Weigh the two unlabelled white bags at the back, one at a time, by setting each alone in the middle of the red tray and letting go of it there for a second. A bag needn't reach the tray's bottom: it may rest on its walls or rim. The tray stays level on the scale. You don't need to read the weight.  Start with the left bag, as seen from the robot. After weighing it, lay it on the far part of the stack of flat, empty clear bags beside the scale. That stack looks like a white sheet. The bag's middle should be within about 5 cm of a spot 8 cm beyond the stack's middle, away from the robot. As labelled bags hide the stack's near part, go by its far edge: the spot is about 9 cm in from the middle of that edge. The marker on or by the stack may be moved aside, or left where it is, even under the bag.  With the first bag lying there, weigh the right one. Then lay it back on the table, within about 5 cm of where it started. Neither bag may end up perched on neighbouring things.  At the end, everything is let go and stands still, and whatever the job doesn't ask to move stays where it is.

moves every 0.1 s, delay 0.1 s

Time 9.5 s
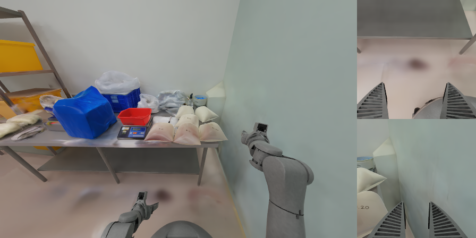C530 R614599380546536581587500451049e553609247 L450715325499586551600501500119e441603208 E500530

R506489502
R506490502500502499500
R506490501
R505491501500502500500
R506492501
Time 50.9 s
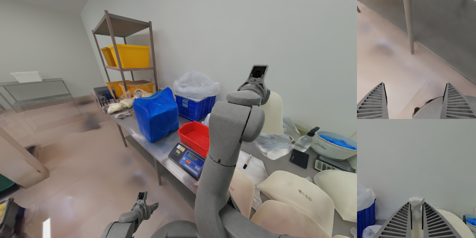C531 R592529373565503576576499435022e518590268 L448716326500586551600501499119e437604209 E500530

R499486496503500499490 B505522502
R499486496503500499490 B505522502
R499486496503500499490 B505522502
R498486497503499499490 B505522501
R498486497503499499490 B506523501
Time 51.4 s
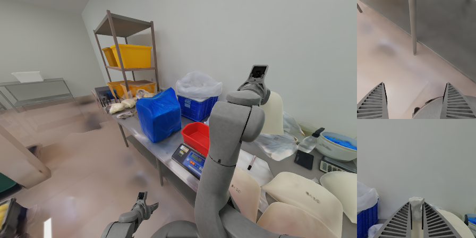C531 R592528372566503575575499434022e516589268 L447716326500586551600501498119e435604209 E500530

R499486496503500499490 B506523502
R500486495503500499490 B506523502
R499486496503500499490 B505523502
R498486497503500500490 B505522501
R498486496503500500490 B505522501
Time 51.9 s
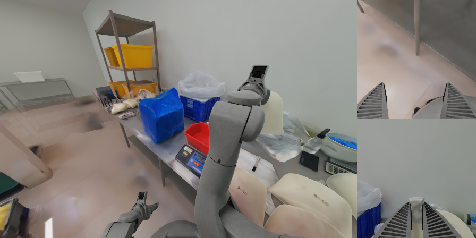C531 R595530367566503575575499434022e520591263 L451717321500586551600501498119e439605204 E500530

R498486497503499499490 B505522501
R499486496503499499490 B506522502
R499486496503500499490 B506522502
R500486495503500499490 B506522502
R499486496503500499490 B505522501
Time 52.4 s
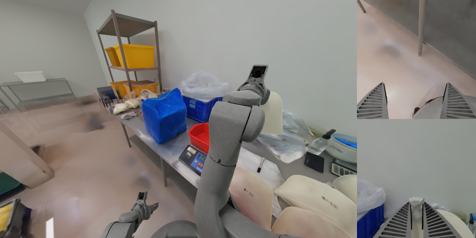C531 R593525369564503576577499436022e520586263 L449712320499586551600501500119e440600203 E500530

R498486497503499499490 B505523501
R498486496503500499490 B505523501
R499486496503500499490 B505523501
R499486496503500499490 B505523502
R498486497503499499490 B506522502
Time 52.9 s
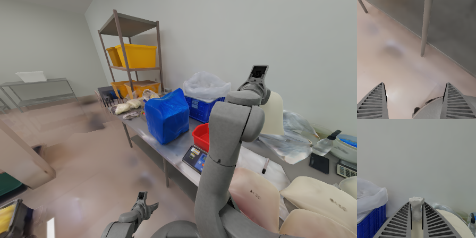C530 R591527371566503575575499434022e516588267 L447715325500586551600501498119e435603209 E500530

R498486497503499499490 B506522502
R499486496503500500490 B506522501
R500486495503500500490 B505522501
R500486496503500499490 B505522501
R499487496503500499490 B505522501
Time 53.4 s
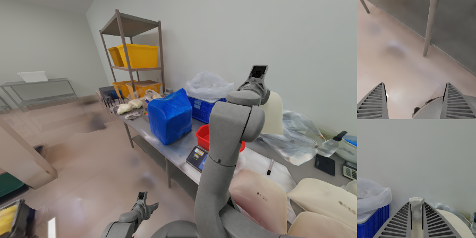C530 R590529372565503576576499435022e516590267 L446717325500586551600501499119e435605208 E500530

R500487496503500499490 B505522502
R499486496503500499490 B506522502
R498486497503499499490 B506523502
R499486497503499499490 B506523501
R499486496503500499490 B505523501
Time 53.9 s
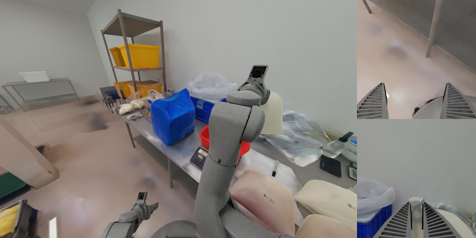C531 R593529370565503576576499435022e518591265 L449717323500586551600501498119e437605206 E500530

R500486495503500499490 B504518501
R500486495503500499490 B503513501
R499486497503500500490 B502508501
R500486496503500500490
R499486496503500499490
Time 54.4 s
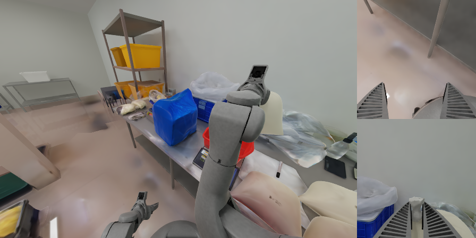C530 R597528372565503576576499435022e523589267 L453716324500586551600501499119e442604208 E500530

R500486496503500499490
R500486495503500499490
R500486496503500499490
R500486496503500499490
R500486496503500499490
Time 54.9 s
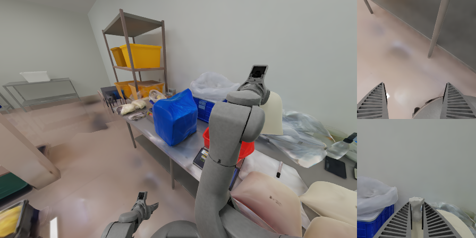C530 R597528372565503576576499435022e523589267 L453716324500586551600501499119e442604208 E500530

R500486496503500499490
R497489500503501499490
R494492504503502499490
R492493508504502499490
R494489508505503498490
R496482506507504497490
R496479505508504497490
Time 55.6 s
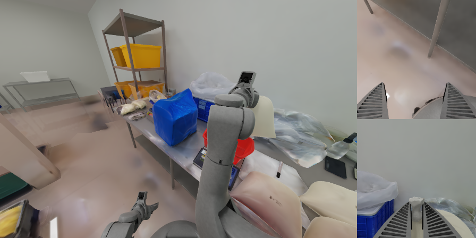C530 R593535377568505573573497432022e523590265 L453716324500586551600501499119e442604208 E500530

R497479503507502497490
R497481503506502498490
R498482504507503498490
R495483506507503498490
R494483507507503499490
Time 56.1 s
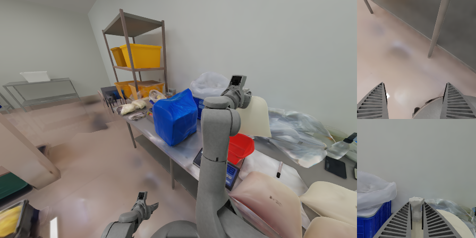C530 R590537382571503571571496429022e523591265 L453716324500586551600501499119e442604208 E500530

R496484505507504499490
R497482505507504499490
R499479501508503499490
R498481502507503499490
R498482502507504499490
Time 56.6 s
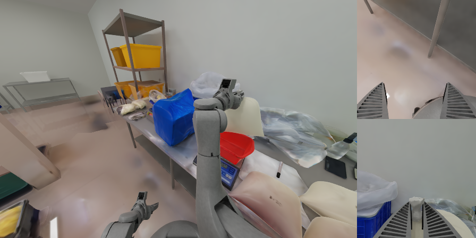C530 R587540386574502568568496426022e523590266 L453716324500586551600501499119e442604208 E500530

R497485505507504499490
R496482506508503499490
R497483505507504499490
R497484504507504499490
R499481500507503499490
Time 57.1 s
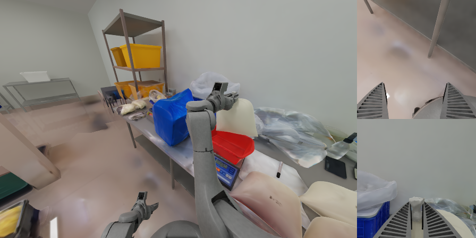C530 R584545392577501564564496423022e524590268 L453716324500586551600501499119e442604208 E500530

R501484496506502499490
R504488493506502500490
R504493493506502500490
R503496494506502500490
R504495494505502499490
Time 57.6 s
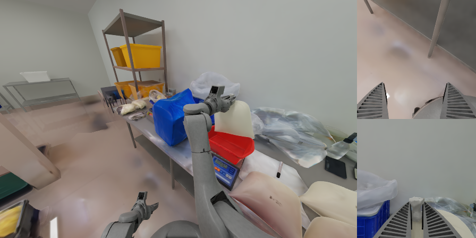C530 R583549393577501564564497423022e524590267 L453716324500586551600501499119e442604208 E500530

R504495493505502499490
R505493493506502499490
R504493494506501500490
R504493494505501500490
R504494493505502499490
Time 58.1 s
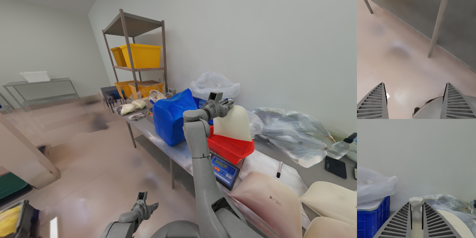C530 R583557393577502564564497423022e525592264 L453716324500586551600501499119e442604208 E500530

R504494494506502499490
R504494494506502499490
R504494494505502499490
R505492493505502499490
R504492494506501500490
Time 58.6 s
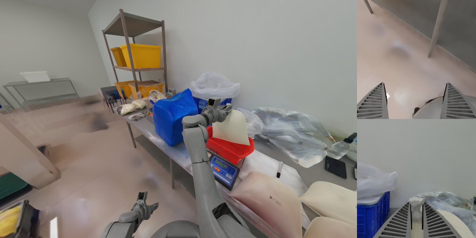C530 R583564394577502564564496423022e526594261 L453716324500586551600501499119e442604208 E500530

R504492494506501499490
R504494495506502499490
R505494494505502499490
R504492495505501499490
R504492495506501499490
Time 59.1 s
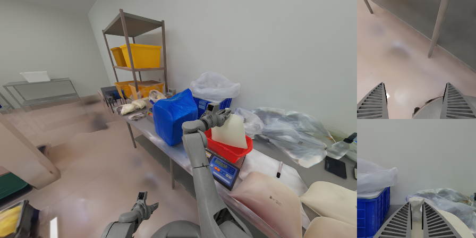C530 R582572394577503564564496423022e527595259 L453716324500586551600501499119e442604208 E500530

R504491495506502499490
R506490492505502499490
R508490488505502499490
R509493486504501499490
R508492489503501499490
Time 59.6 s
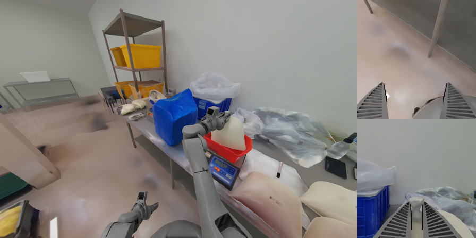C530 R584575392577501563563499423022e528597256 L453716324500586551600501499119e442604208 E500530

R507495490
R507498489
R508502488501501500490
R507501491
R503501489
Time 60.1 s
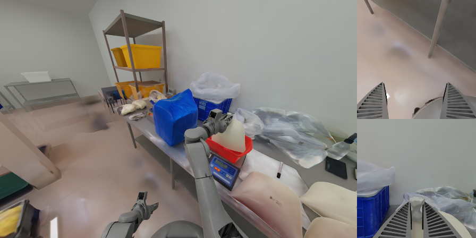C530 R585576389577501564564501423023e528598252 L453716325500586551600501499119e442604208 E500530

R499502487
R499503486499502500490
R500503487
R500503488
R500503489499501500490
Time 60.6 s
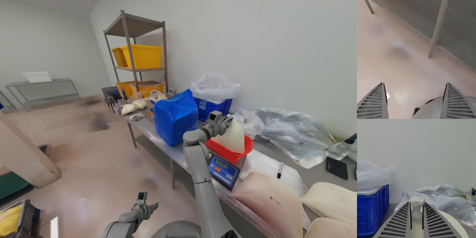C530 R583577385577501564564501423023e528598249 L453716325500586551600501499119e442604208 E500530

R500503489
R501503489
R501503490498502500490
R502503490
R503503491
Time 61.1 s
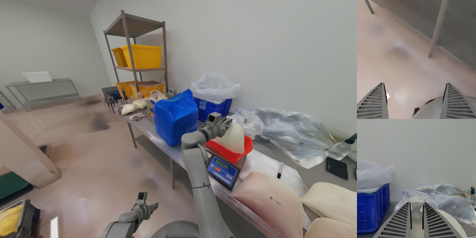C530 R581578382577503564564501423024e527598246 L453716325500586551600501499119e442604208 E500530

R503503491499501500490
R503503492
R503503492
R504503492
R504503492499502500490
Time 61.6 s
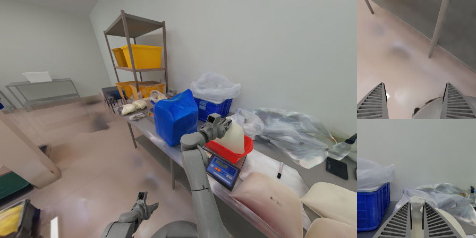C530 R580579381577503564564501423024e526598244 L453715325500586551600501499119e442604208 E500530

R504503493
R504503493
R504503493
R504504493
R504504493498502500490
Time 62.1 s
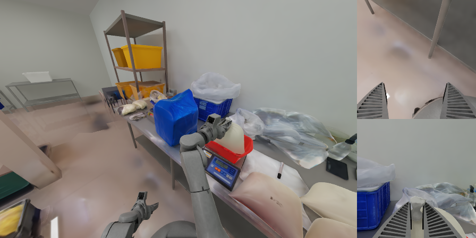C530 R579579380577503564564502423024e525597243 L453715325500586551600501499119e442604208 E500530

R504504492
R504504492
R504504493
R505504493
R505504492
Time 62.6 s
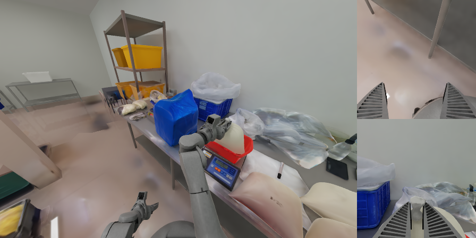C530 R579579379577504564564501423024e524597242 L453715325500586551600501499119e442604208 E500530

R505504492
R505504494
R506503495
R506503495
R506503495
R506503495
R506503495
R506503495
R506503495
R506503495
R506503495
R506503495
R506503495
R506503495
R506503495499502500540
R506503495499502500540
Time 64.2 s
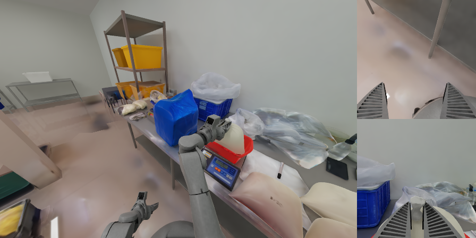C530 R578580378577505564564501423030e524597241 L453715325500586551600501499119e442604208 E500530

R506502496499502500540
R503500498500501500519
R502499499500500500510
hold
hold
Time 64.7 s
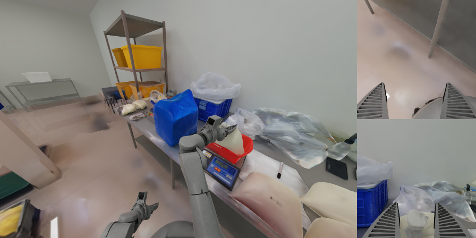C530 R580581377578505563563501422074e524596241 L453715325500586551600501499119e442604208 E500530

hold
hold
hold
hold
hold
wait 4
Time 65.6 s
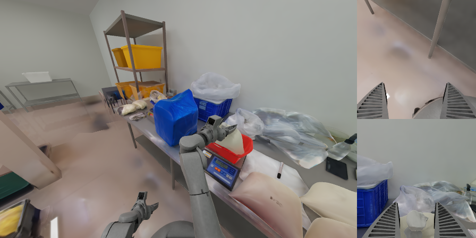C530 R580581377578505563563500422074e524596241 L453715325500586551600501499119e442604208 E500530

hold
hold
hold
hold
hold
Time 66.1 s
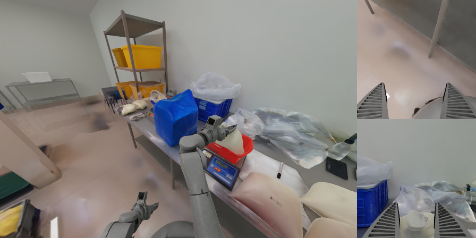C530 R580581377578505563563500422074e524596241 L453715325500586551600501499119e442604208 E500530

hold
hold
hold
hold
hold
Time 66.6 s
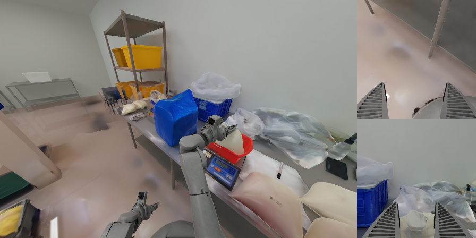C530 R580581377578505563563500422074e524597241 L453715325500586551600501499119e442604208 E500530

R497499498502500498500
R495498496504499496500
R492498496505499495500
R492497496504499495500
R492498497504499496500
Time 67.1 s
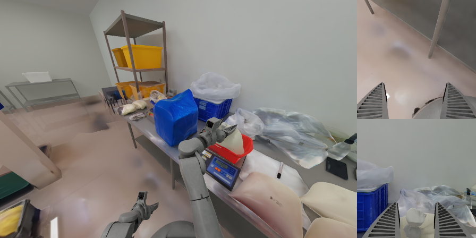C530 R579580376577497563563500423074e526598238 L453715325500586551600501499119e442604208 E500530

R493497497504499497500
R494498497503499498500
R495498497503499498500
R494498498503499498500
R494498498503499498500
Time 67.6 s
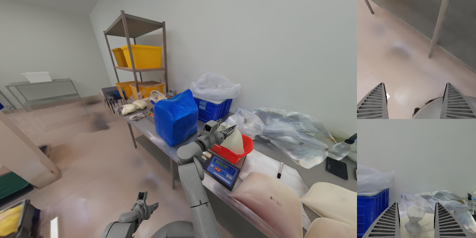C530 R577579375576491564564500423074e527598236 L453715325500586551600501499119e442604208 E500530

R495498498502499498500
R496499498502500498500
R495498498502500498500
R496499498502499499500
R497499498502499499500
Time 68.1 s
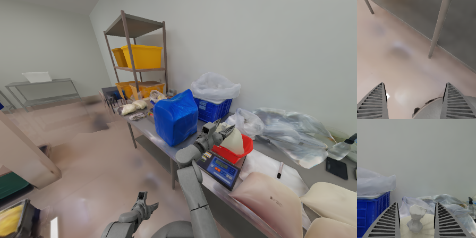C530 R575579374575486564565500424074e527599235 L453715325500586551600501499119e442604208 E500530

R497499498502499499500
R496498498502500498500
R496498498502500498500
R497500498502500499500
R498499498502500499500
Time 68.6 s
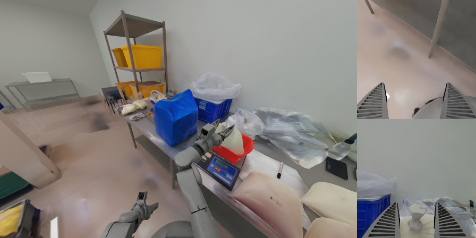C530 R574578373575482564565500424074e528599234 L453715325500586551600501499119e442604208 E500530

R497499498502499499500
R497499498502499499500
R498499499
R498499499
hold
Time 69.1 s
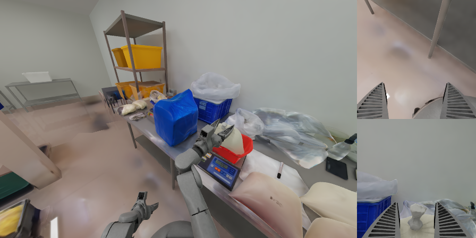C530 R573578373574480565566500425074e528599233 L453715325500586551600501499119e442604208 E500530

hold
hold
hold
hold
R499502500501500500481
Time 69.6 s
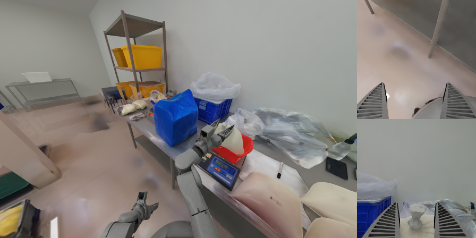C530 R573578373574480564566500425074e528599233 L453715325500586551600501499119e442604208 E500530

R499504500501500499481
R501505500501500499492
R501505500
R501504500
R501504500
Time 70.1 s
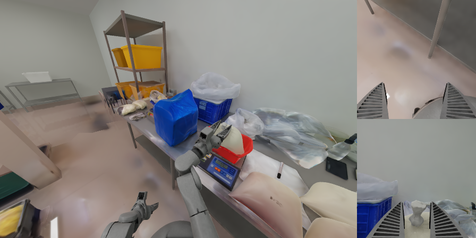C530 R572580373573478565566501425054e528599234 L453715325500586551600501499119e442604208 E500530

R501504500
R501504499
R501503499501501499500
R501503500
R500503500
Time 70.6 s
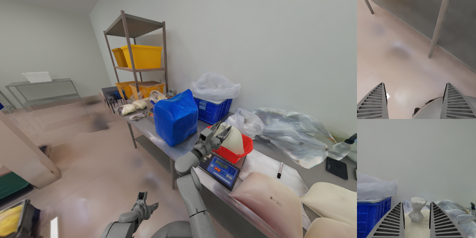C530 R572582373573477564566500425054e527598234 L453715325500586551600501499119e442604208 E500530

R501502500
R501502500
R501502500
R501502500
R502502500
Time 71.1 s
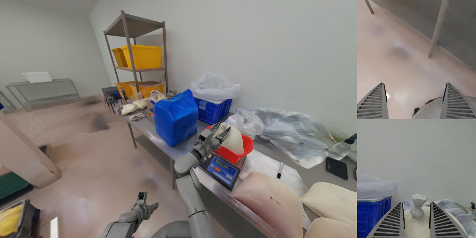C530 R572583373573477564566501425054e526598234 L453715325500586551600501499119e442604208 E500530

R501502500
R501502500501500499500
hold
hold
hold
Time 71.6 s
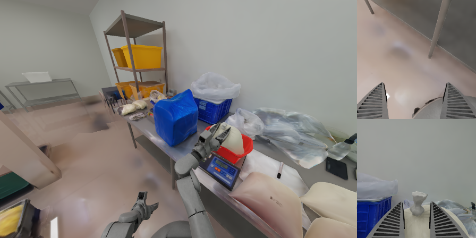C530 R572584373573476564566501425054e526598235 L453715325500586551600501499119e442604208 E500530

hold
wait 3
R501499500500500500482
R502500501500500500482
R502500502500500500492
R501500502
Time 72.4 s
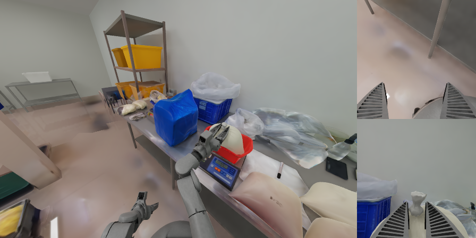C530 R573584373573476563565501424035e526598235 L453715325500586551600501499119e442604208 E500530

R501500502
R500501501500500500465
R500501501500500501465
R499501500499500501475
R500501500499500500477
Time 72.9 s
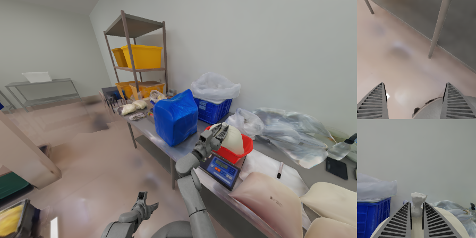C530 R574584374574476563565501424024e526598236 L453715325500586551600501499119e442604208 E500530

R500501500500500500477e503502499
R499501500500500500477
hold
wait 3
R503498503499499502490
R507494507497499503490
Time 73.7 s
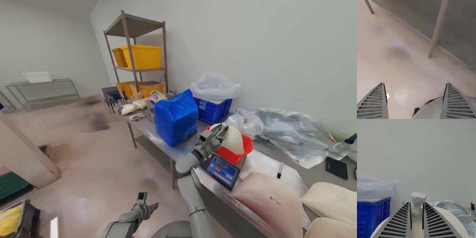C530 R574583374574476563565501424024e526598236 L453715325500586551600501499119e442604208 E500530

R509491509497500503490
R508491507498500502490e508506505
R509489507498500502490e511508506
R510486508498500502490
R511484508499500502490
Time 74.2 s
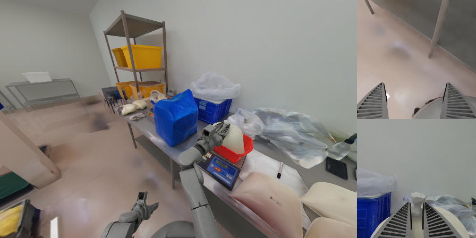C530 R578582378575486565566500425023e527599237 L453715325500586551600501499119e442604208 E500530

R509484507500500501490
R508481507500500501490e506504510
R509478507500500501490e507505512
R508475508501500501490
R507474506
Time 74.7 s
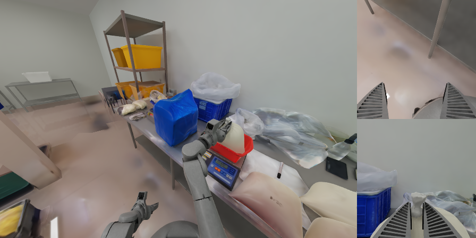C530 R581581382575493566566498425023e528599241 L453716325500586551600501499119e442604208 E500530

R508471506502501500490
R509468506502501501490e503501515
R510466506503501501490e505502517
R509464504504501500490
R507460502505501499490
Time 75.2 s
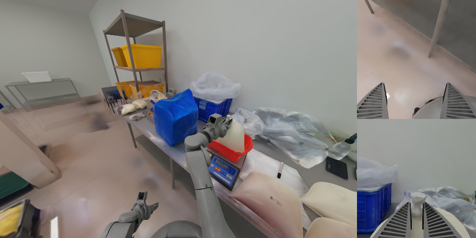C530 R583579387574500567567497426023e528599246 L453716325500586551600501499119e442604208 E500530

R506458499506502499490
R506457498506502498490
R506456498506502498490e504500513
R506454497507502498490e505500513
R505458497507502498490
